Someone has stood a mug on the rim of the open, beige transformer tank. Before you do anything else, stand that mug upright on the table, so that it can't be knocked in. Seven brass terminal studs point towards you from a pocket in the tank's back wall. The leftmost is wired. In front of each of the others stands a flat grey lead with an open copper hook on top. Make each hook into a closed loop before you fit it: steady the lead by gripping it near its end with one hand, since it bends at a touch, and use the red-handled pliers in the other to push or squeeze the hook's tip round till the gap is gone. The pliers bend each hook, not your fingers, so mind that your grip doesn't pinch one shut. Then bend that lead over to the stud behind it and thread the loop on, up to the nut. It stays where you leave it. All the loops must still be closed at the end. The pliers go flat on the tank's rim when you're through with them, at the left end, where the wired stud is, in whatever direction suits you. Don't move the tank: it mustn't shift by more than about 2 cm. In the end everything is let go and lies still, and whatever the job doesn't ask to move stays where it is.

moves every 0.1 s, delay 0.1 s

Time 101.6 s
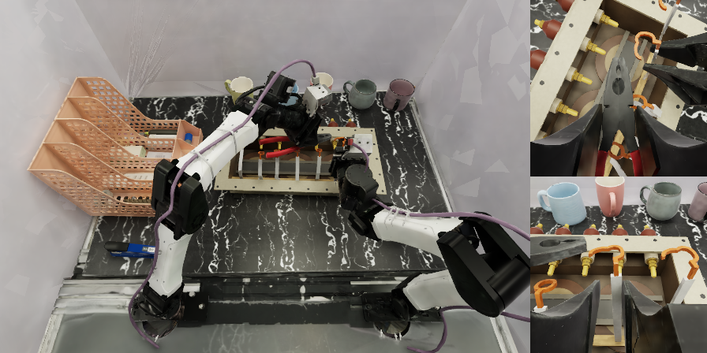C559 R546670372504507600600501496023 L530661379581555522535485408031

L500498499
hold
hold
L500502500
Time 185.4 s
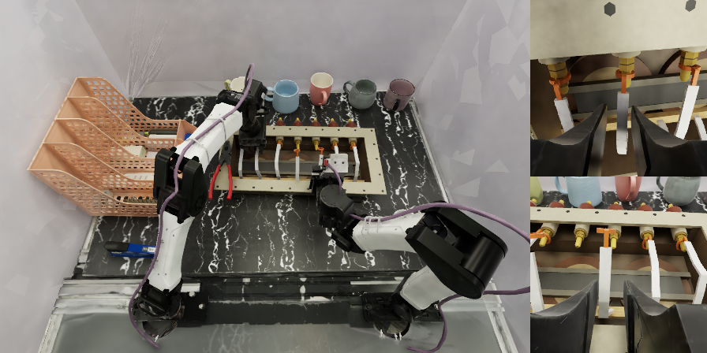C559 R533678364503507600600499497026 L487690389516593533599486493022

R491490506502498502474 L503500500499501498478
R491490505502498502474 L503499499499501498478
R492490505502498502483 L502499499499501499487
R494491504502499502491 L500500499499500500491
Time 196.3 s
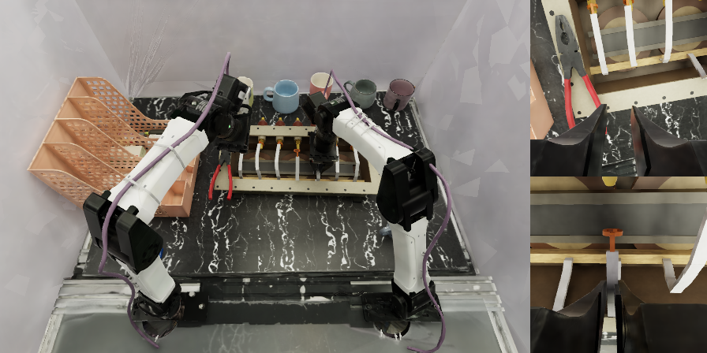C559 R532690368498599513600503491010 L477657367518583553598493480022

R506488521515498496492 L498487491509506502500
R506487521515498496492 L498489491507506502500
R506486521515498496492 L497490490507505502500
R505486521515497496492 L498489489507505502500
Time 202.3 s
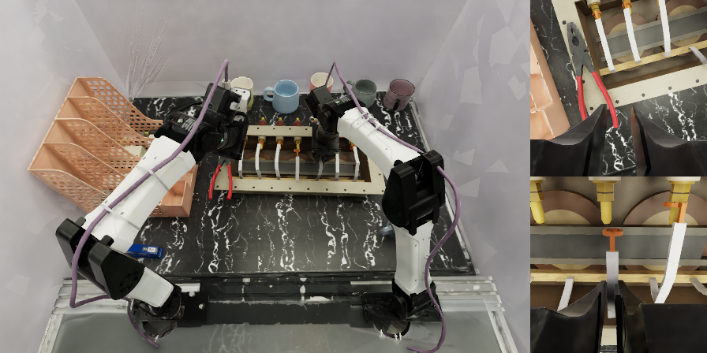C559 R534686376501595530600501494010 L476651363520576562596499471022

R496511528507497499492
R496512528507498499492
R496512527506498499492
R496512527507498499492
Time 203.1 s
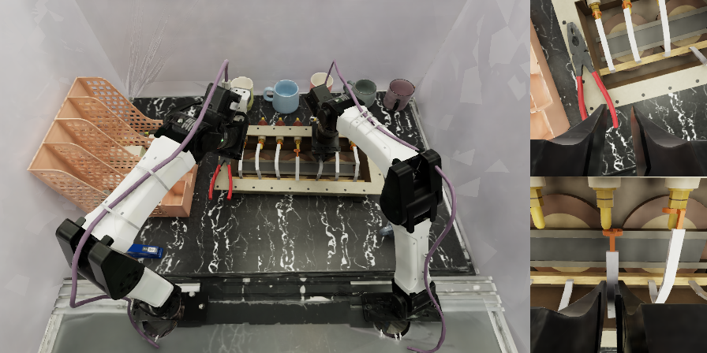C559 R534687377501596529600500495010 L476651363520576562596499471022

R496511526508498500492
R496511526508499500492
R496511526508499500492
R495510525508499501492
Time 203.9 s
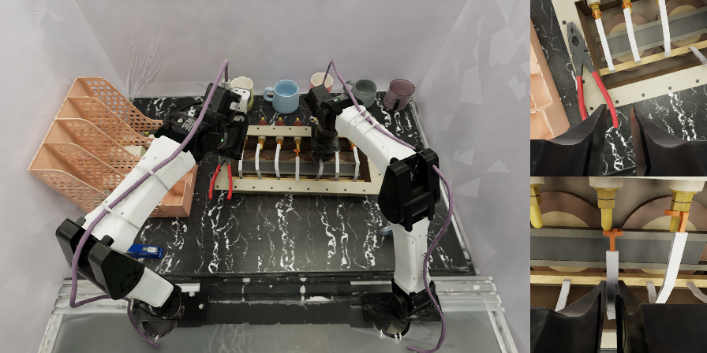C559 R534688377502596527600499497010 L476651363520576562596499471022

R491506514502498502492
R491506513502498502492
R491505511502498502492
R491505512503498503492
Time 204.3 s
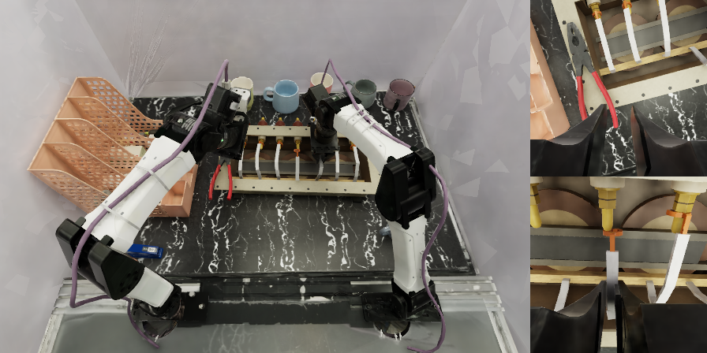C559 R534688376502597525600498498010 L476651363520576562596499471022

R491505512503499503492
R491505513504499503492
R491505513505499503492
R492505515506499503492
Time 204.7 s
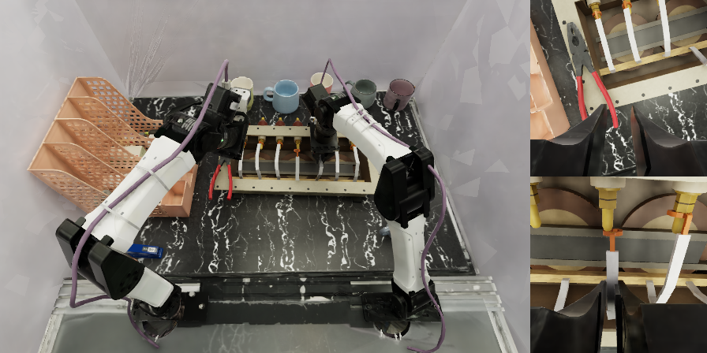C559 R534688376502597524600498499010 L476651363520576562596499471022

R492506517507499503492
R493506518509500503492
R493506520510500503492
R494506521511500503492
R494505523512500503492
R494505525513501503492
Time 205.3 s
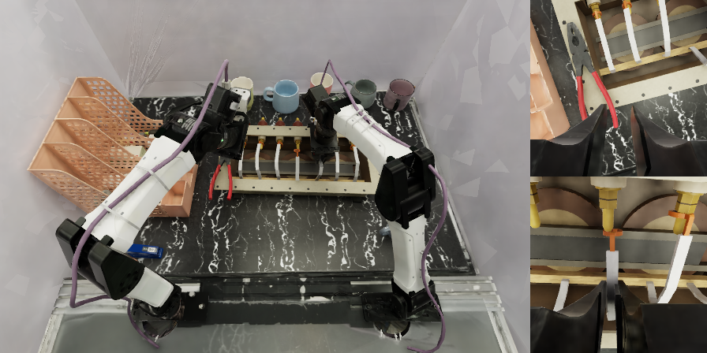C559 R534689376502597525600499499010 L476651363520576562596499471022

R495504527514501503492
R495504527514501502492
R495503528514501502492
R495501528514501502492
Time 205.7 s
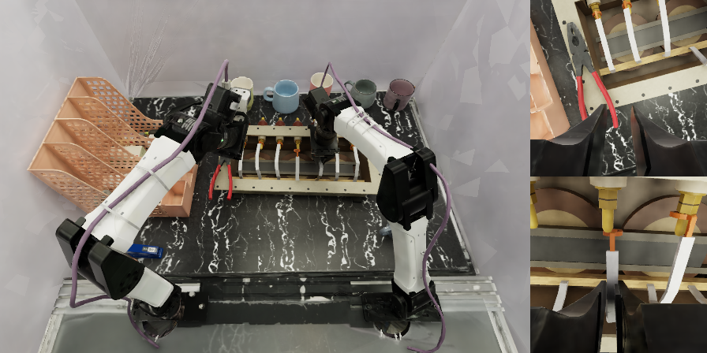C559 R535690376502596526600498499010 L476651363520576562596499471022

R494499528514501502492
R494498527513501503492
R492497523511500503492
R492496517509500503492
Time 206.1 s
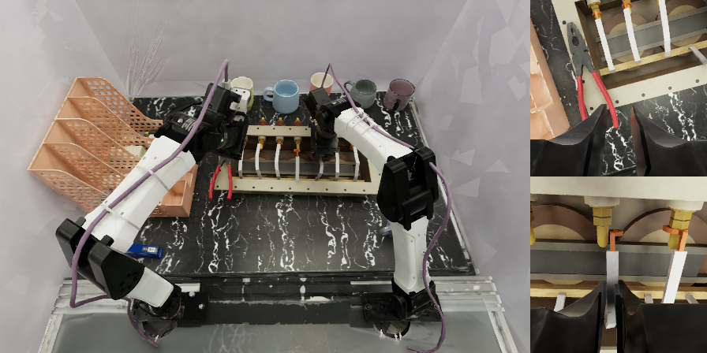C559 R535691380503595532600498497010 L476651363520576562596499471022

R491496513507499503492
R491496510505499504492
R492496510505499503492
R492495506504500504492
R493495502503500504492
R495494494500501504492
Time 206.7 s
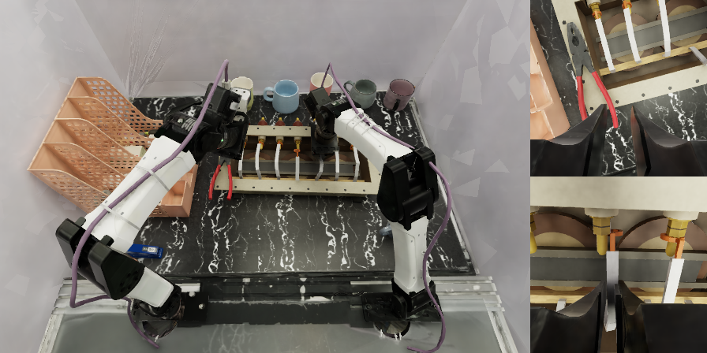C559 R535691381503594533600498497010 L476651363520576562596499471022

R497493486497501504492
R499492477494502504492
R500490470491502503492
R500491470491502503492
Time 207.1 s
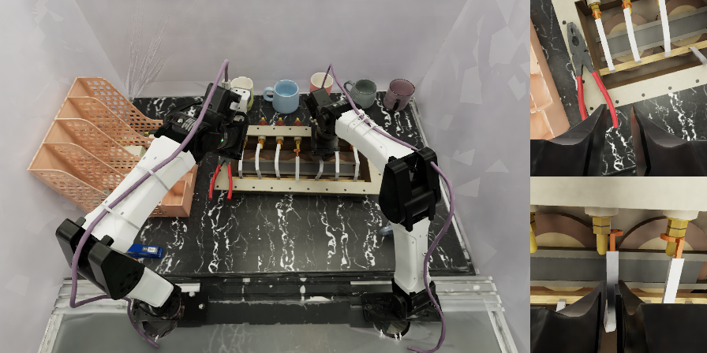C559 R535691381502594535600499497010 L476651363520576562596499471022

R500490466489502503492
R501490462487502503492
R499490465487502502492
R496490469488501502492
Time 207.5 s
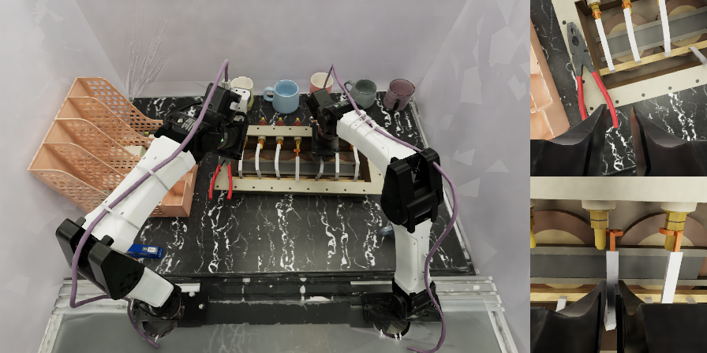C559 R536691379502594534600499495010 L476651363520576562596499471022

R494490473488501502492
R493489477489501502492
R493490479490501502492
R491491483491501502492
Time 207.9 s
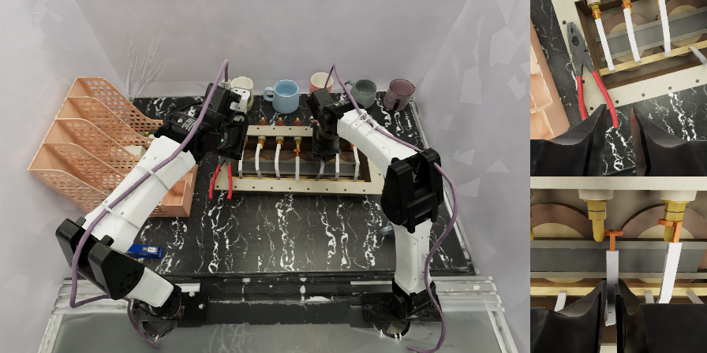C559 R536690378503595531600499494010 L476651363520576562596499471022

R488492486492500502492
R488493487492500502492
R487494489493500503492
R486493489494500503492
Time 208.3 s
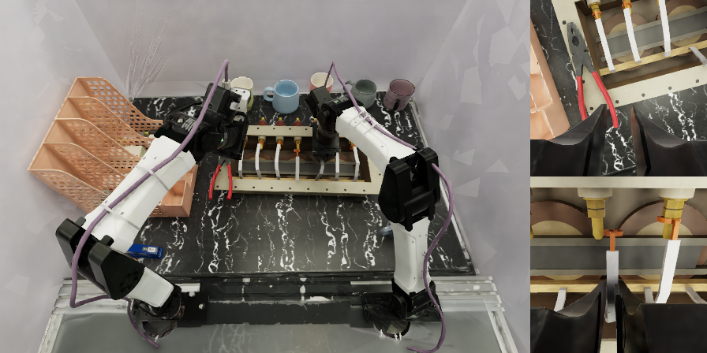C559 R536689378504596529600498494010 L476651363520576562596499471022

R486493489495500503492
R486493489495500504492
R486493489496500504492
R486493489496500504492
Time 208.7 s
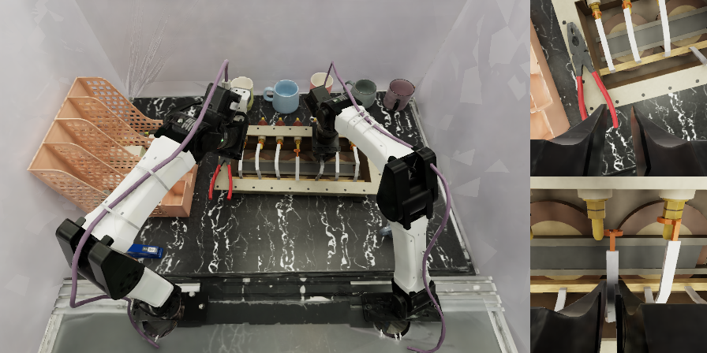C559 R536689378504596528600498494010 L476651363520576562596499471022

R486493489496500504492
R486493489496500504492
R487494489496500503492
R487495490496499503492
R488497491497498503492
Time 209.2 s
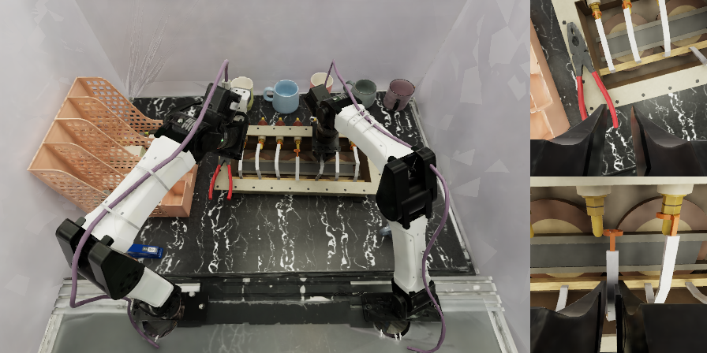C559 R535688377504596526600498492010 L476651363520576562596499471022

R489499494498498503492
R494501496498499503492
R501502498
R504502500
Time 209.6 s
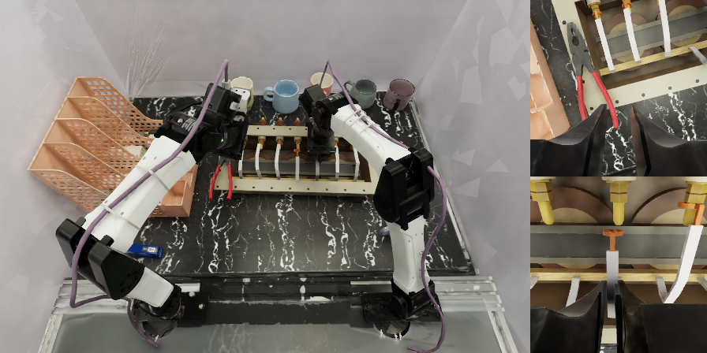C559 R531687375500597525600501495010 L476651363520576562596499471022

R506502500
R506502501
R507502501
R507502501
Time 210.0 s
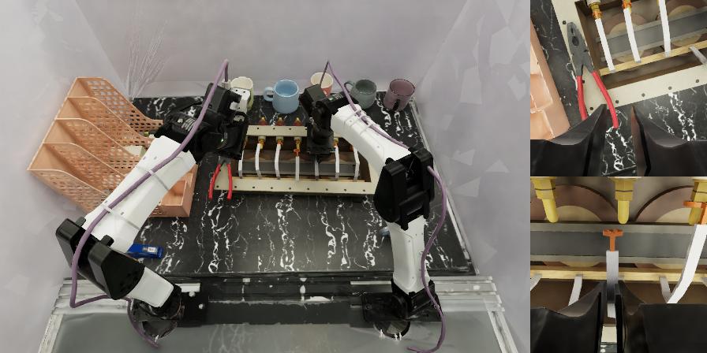C559 R531687375499597525600502495010 L476651363520576562596499471022

R506502500
R505502500
R505502500
R504502500
R504502500
R504501500
R504502500
R504501500
R503501499
R503501499
R504501500
R504501500500501498492
R505500501500502498492
R505500502500503498492
R506499502500504498492
R507498503500505498492
R507498503500505498492
R507498504500505498492
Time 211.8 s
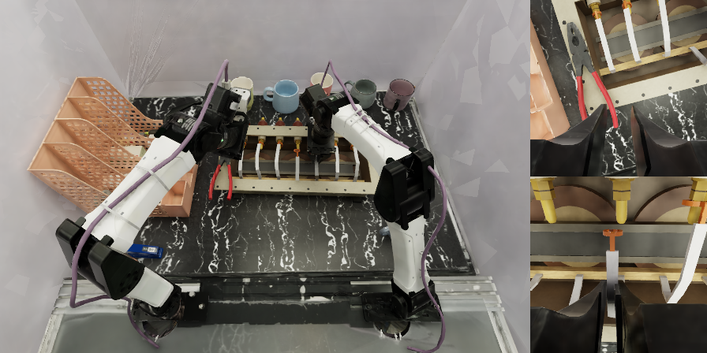C559 R531687375499597524600503492010 L476651363520576562596499471022

R506498504500504498492
R506498503500503498492
R505498503
R505498503
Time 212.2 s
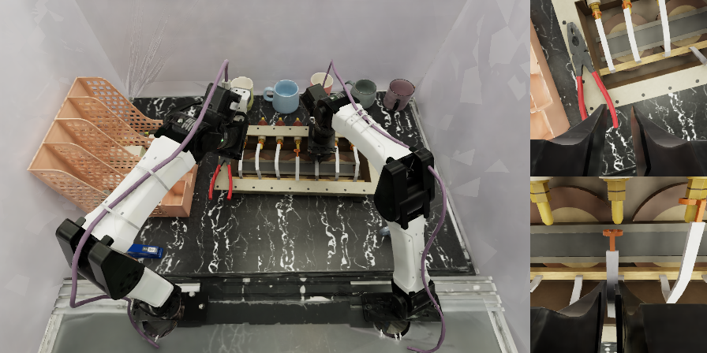C559 R531687376500597523599503490010 L476651363520576562596499471022

R505498503
R504498503
R503498503
R502497503
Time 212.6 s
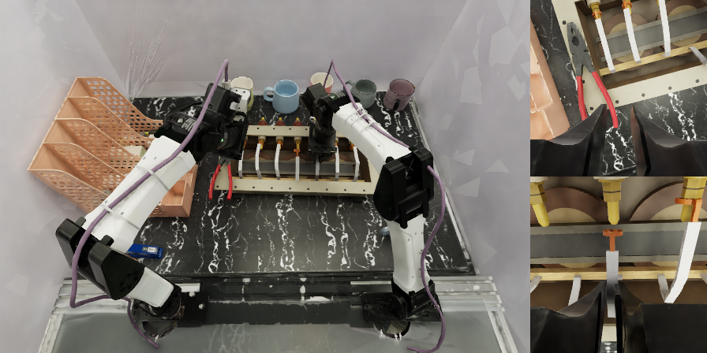C559 R532687376501597523599502489010 L476651363520576562596499471022

R501497503
R501498502
R500498502
R500498501
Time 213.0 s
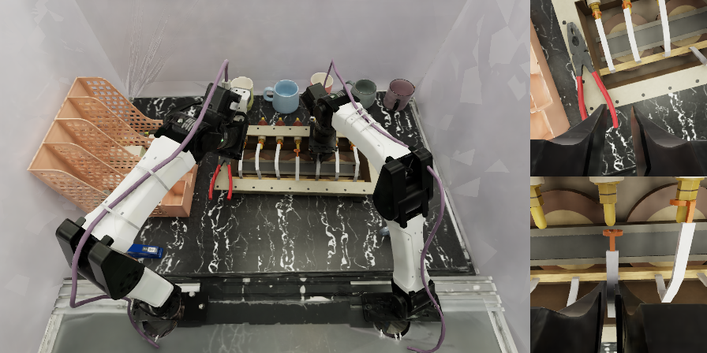C559 R533687376502597523599500489010 L476651363520576562596499471022

R499498501
R499498501
R499499501
R499499501
R499499501
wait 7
R498499500499499500492
R497500500
R496500500497499501492
R495501499496498501492
R495502499495498501492
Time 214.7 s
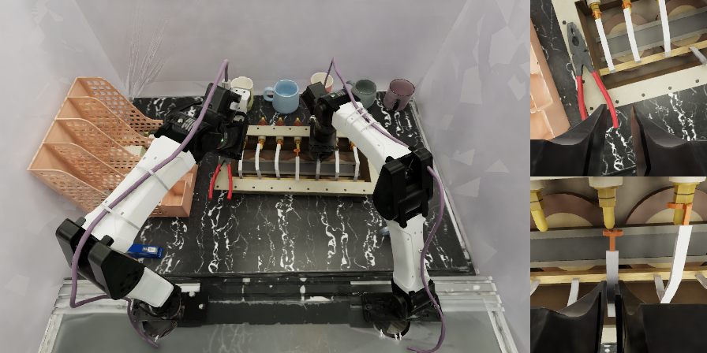C559 R533687377503597523599500489010 L476651363520576562596499471022

R494503498497498501492
R495503498
R495504499500498502492
R495504501
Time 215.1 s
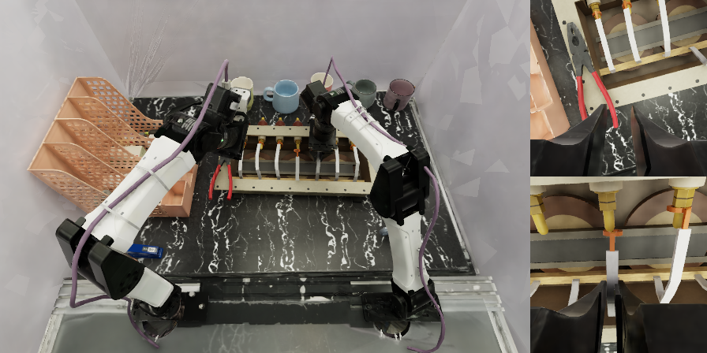C559 R533687378503597523599500489010 L476651363520576562596499471022

R495504502502498501492
R495505503503498501492
R496505504504498501492
R496505504504498501492
R497506504504498501492
R497506504504499500492
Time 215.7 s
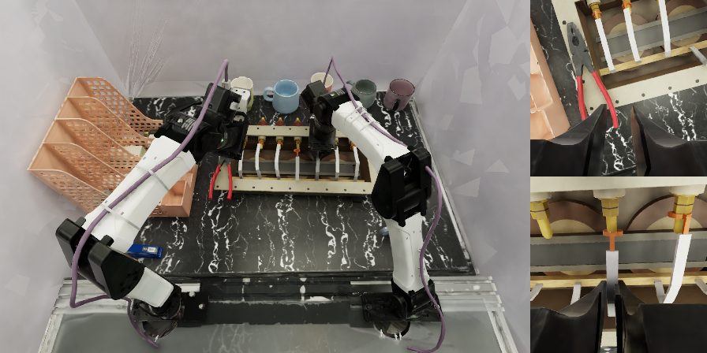C559 R532687379502596527599501489010 L476651363520576562596499471022

R498507504504499500492
R498507504505498500492
R498507504505498500492
R499507503505498500492
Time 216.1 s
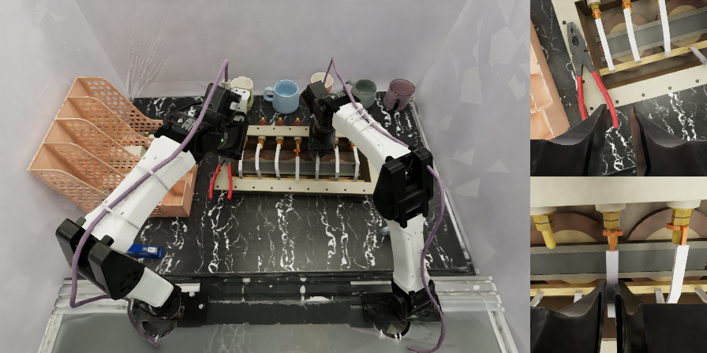C559 R533687381502595532599502489010 L476651363520576562596499471022

R499507503505498500492
R499508505505498499492
R499508507504498499492
R500509509504499498492
